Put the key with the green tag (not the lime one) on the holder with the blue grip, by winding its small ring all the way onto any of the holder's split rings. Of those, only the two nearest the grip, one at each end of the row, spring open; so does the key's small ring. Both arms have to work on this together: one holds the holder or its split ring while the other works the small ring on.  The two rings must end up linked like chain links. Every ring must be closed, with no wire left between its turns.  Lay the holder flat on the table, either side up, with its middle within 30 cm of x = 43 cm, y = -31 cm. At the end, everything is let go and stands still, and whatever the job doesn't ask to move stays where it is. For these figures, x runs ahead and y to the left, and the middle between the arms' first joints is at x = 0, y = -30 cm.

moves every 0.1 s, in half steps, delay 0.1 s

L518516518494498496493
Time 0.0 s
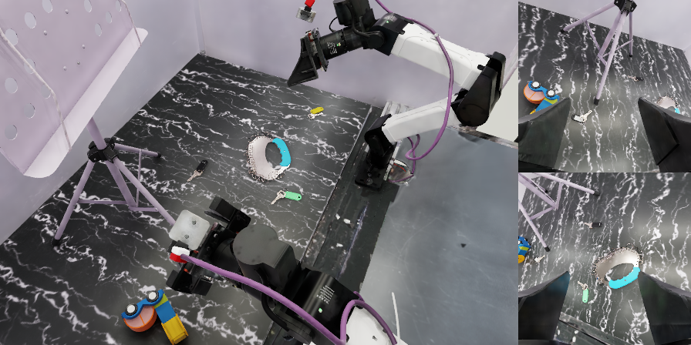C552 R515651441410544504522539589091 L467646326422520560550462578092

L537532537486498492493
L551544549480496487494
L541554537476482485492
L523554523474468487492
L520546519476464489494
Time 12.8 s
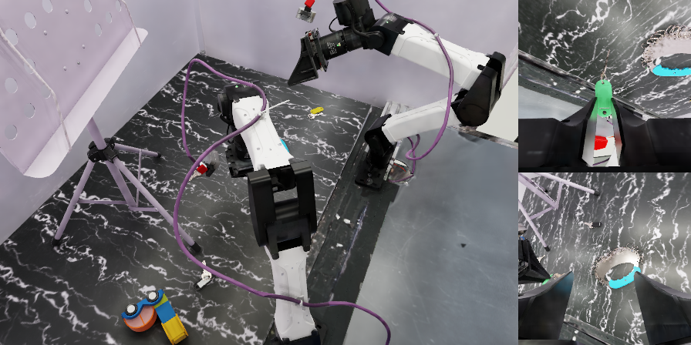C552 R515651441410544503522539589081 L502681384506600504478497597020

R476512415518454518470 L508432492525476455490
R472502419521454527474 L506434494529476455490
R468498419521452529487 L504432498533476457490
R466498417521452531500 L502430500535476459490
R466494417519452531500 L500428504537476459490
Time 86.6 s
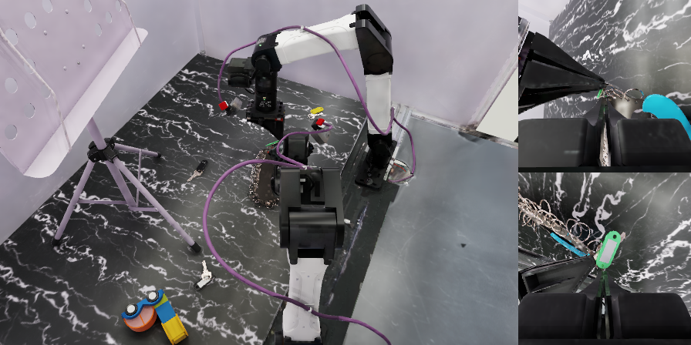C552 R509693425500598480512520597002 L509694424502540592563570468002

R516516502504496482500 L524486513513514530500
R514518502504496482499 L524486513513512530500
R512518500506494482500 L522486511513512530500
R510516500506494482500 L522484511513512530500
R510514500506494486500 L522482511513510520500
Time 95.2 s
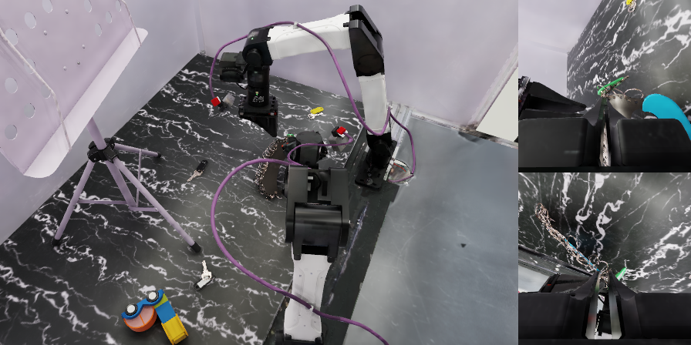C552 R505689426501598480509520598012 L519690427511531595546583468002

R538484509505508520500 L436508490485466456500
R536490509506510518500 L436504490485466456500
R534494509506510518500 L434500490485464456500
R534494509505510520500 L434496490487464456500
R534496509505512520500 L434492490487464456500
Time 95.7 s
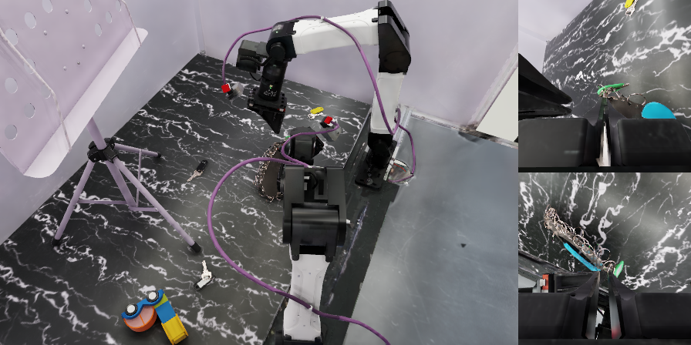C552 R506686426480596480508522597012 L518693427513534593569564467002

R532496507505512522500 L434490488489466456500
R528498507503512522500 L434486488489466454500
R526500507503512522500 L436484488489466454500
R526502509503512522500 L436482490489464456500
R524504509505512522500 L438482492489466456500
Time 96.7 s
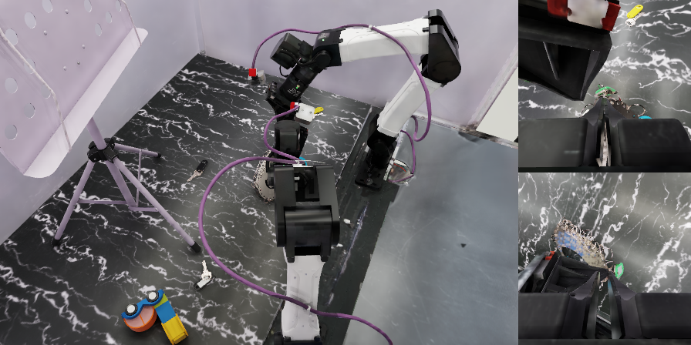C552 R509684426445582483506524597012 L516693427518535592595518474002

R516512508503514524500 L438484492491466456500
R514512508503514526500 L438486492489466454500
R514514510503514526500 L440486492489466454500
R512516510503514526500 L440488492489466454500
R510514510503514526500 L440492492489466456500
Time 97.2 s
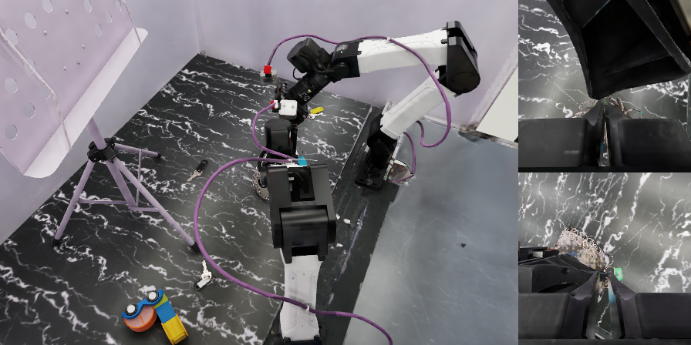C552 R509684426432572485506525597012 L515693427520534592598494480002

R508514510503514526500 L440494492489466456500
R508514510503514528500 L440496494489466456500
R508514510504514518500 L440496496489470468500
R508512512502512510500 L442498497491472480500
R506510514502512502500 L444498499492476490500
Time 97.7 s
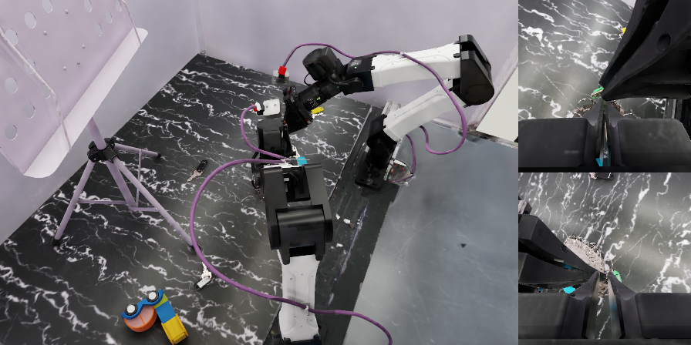C552 R510684425419557488503526597012 L514692426522532592594468488002

R510518514502510498500 L446502497492476494500
R514522512502510496500 L444504497492476496500
R516524512502510494500 L442504497492476498500
R516522512502510494500 L446504497492478500500
R510514512502508494500 L458502497494482502500
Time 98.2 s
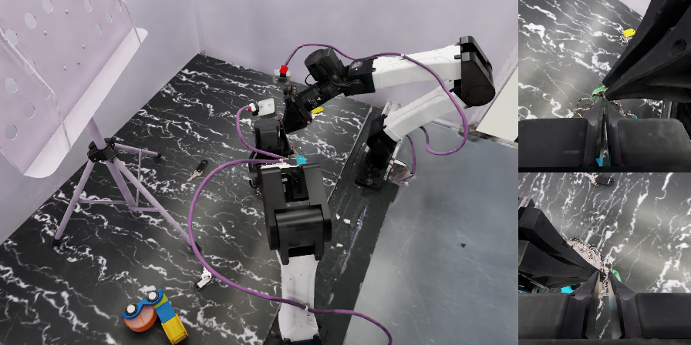C552 R510685426418556489504526597012 L512692426520532592593464492002

R506510508502506496500 L476500499498488502500
R506508506500504496500 L490498498500494502500
R504508502 L498496500
R504506500 L502494498
R504504498 L502494498
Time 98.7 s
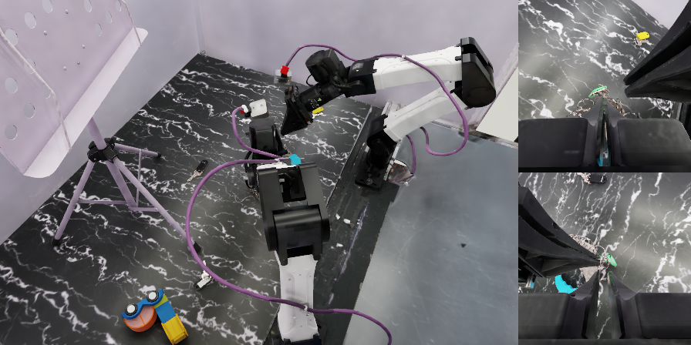C552 R510686427418556492508525597012 L507692426514535593593464500002

R504504498 L504494498
R502504498 L504496498
L504498498
L504500498
L504502498
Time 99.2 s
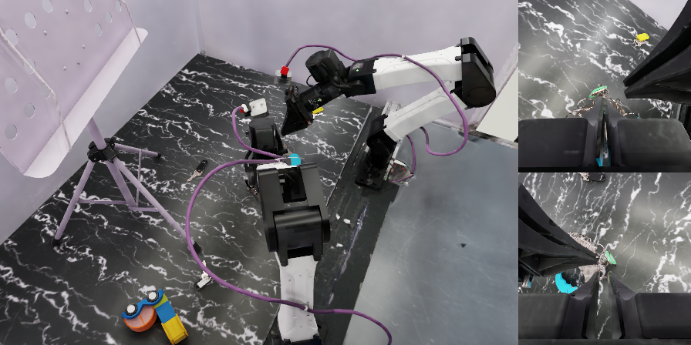C552 R510686427418557492508525597012 L507692426513534593593464500002

L504502498
R494502496502508490500
R488506494507516480500
R484506496509524470500
R476492497513528470500
R474486509513532474500
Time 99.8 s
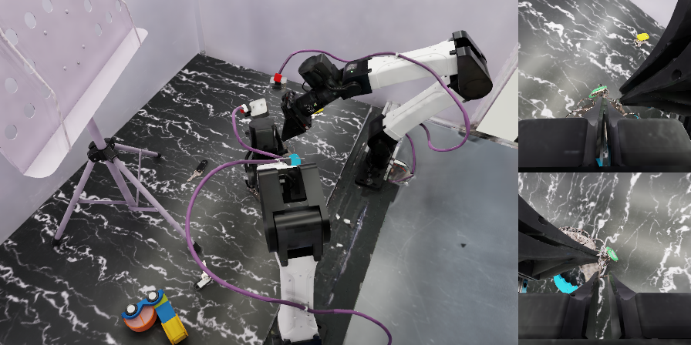C552 R510690425426567496515522596012 L507692426513534593593464500002

R478486513515532478500
R482494514510524484500
R484496514508518490500
R484496512506512498500
R480492507506508502500
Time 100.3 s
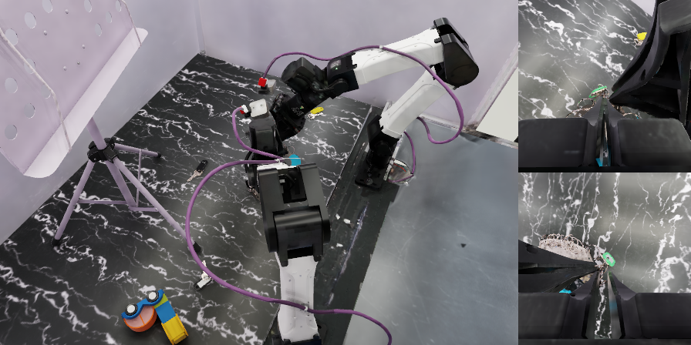C552 R508692426436577508530514594012 L507692426513534593593464500002

R478484503504504506500
R478480501504502508500
R478478501504500508500 L498498502
R478478501504500508500 L500496504
R478478501504500508500 L500496504
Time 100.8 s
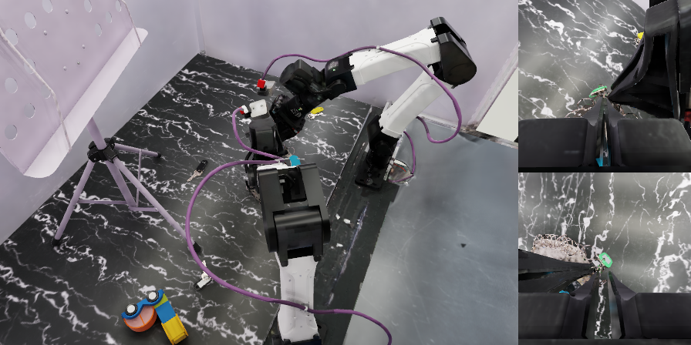C552 R508693426438578510532513594012 L507692425513534593593464500002

R478478501504500508500 L500496504
R478478501504500508500 L500496504
R482480502504500508500 L500498502
R486484500502500506500
R488488498500500506500
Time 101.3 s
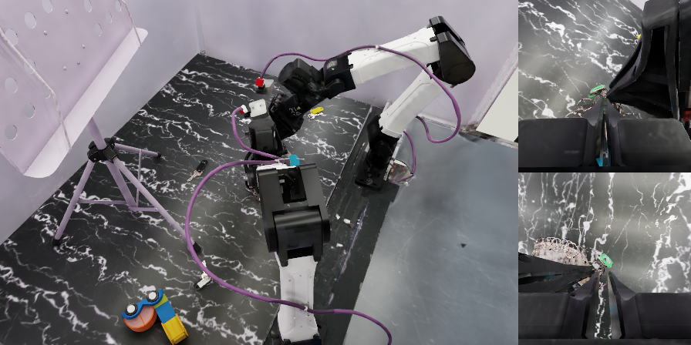C552 R506692427437577512532512594012 L507692426513534593593464500002

R490490498
R492492498
R494496496
R496496496
R496498496
R496498498
R496498498
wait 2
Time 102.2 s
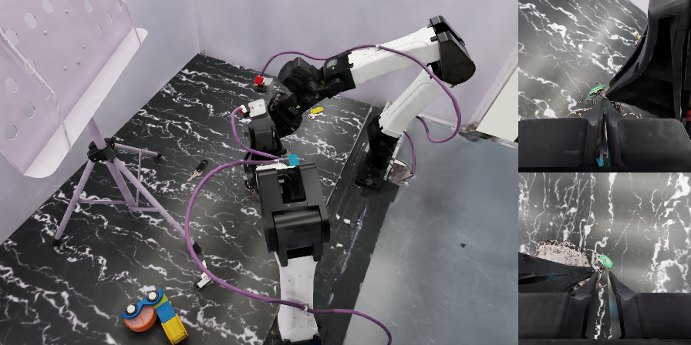C552 R505691427436576513532512594012 L506692426512534593594465500002

R496496496
R496494496
R494492496498500494500
R492492496496498486500
R492494498495498474500 L504500500
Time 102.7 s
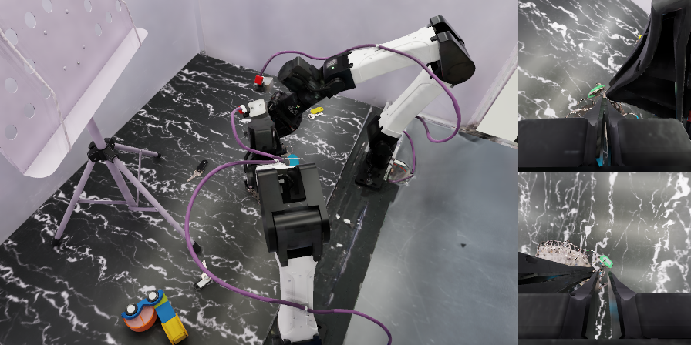C552 R505690427436576513533512594012 L506692426512534593594465501002

R502504494493498464500 L504498502
R526522499493498450500
R532522501491498448500 L500508498
R536518501491498448500 L500510496
R538516501491498448500 L500512496
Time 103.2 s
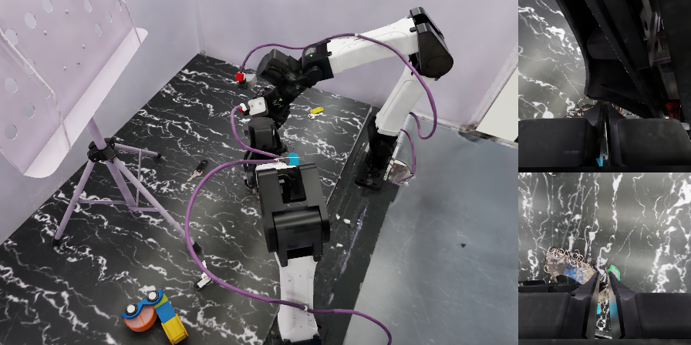C552 R498687427447584510534510593012 L506690426513532594593464499002

R542516501491498448500 L500512496
R554526503493498444500 L498512496
R560532504493498450500 L496510496
R562532504495498458500 L496510496
R564526504497498466500 L494508496
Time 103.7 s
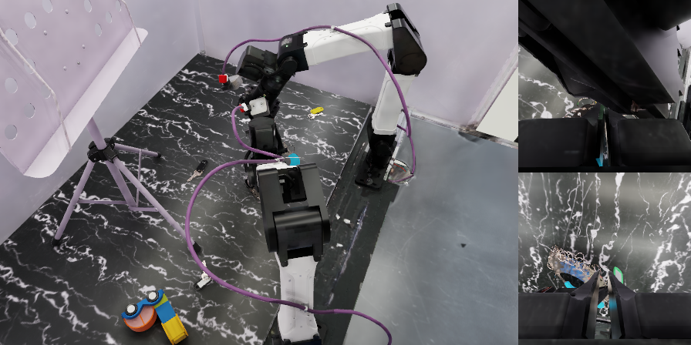C552 R495687427461592506535508593012 L507691426514533593593464499002

R560522502499498470500 L496508498
R556520503499498474500 L494508498
R554518505499500474500 L496508498
R554518505499500474500 L496508498
R554518505499500474500 L496508498
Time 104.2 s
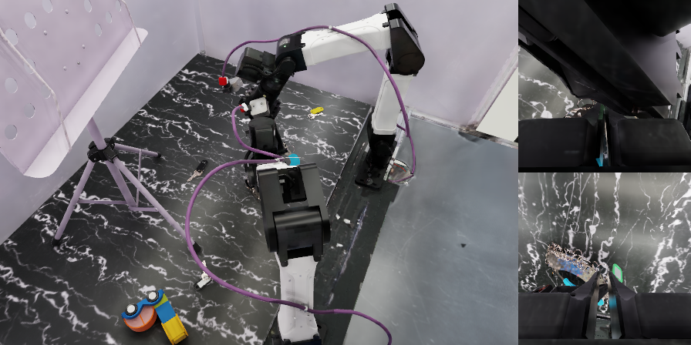C552 R496688426463593506535508593012 L507691426514533593593464498002

R550518503499498476500 L496506498
R542514503499498480500 L498506498
R532510503500498486500 L498504498
R524506503500498490500 L498504500
R514504500500498494500
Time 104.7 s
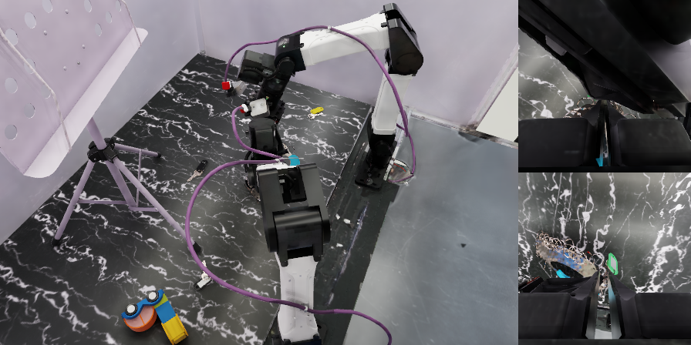C552 R501689427472596505535506593012 L507691426514534593593464499002

R508504500
R504504500
R502502500
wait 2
R504496500
R506488500
R508482498500500502500
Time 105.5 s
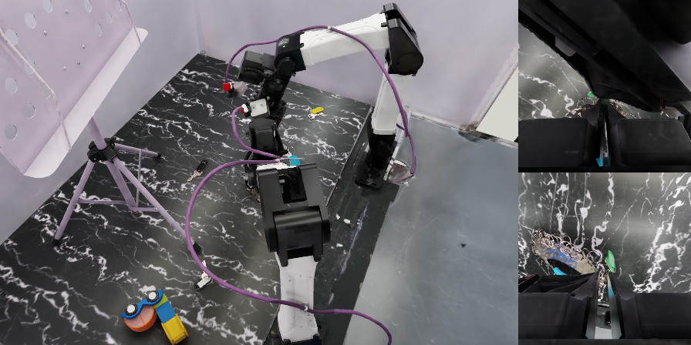C552 R502690427473596505535505594012 L507692426514534593593464499002

R508478498500498506500
R508476498498494518500
R510476500497490530500
R514480500495488540500
R504484500495486546500
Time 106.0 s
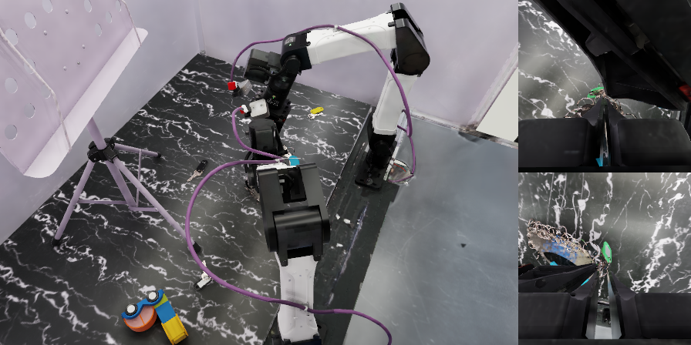C552 R507689427471596503533507594012 L507692426514534593593464499002

R490484500495484552500 L500496500
R482486500495482554500
R482486500495480556500 L500496500
R480482499495480558500 L502496500
R478478499495478558500 L502496500
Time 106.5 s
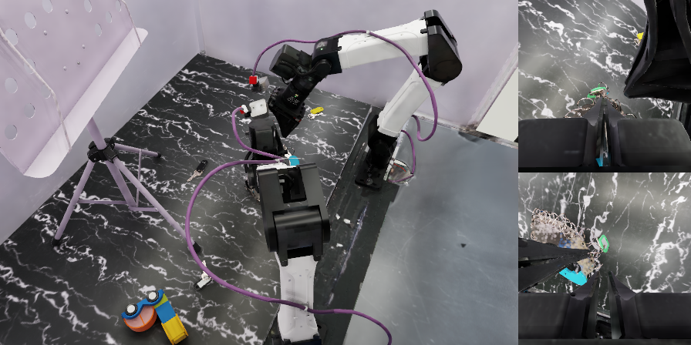C552 R511690428454589497525516595012 L507692426514534593593464499002

R478476497494478560500 L502496502
R474474495497482548500
R472474493499486536500
R466472493501488526500
R470478495501492520500
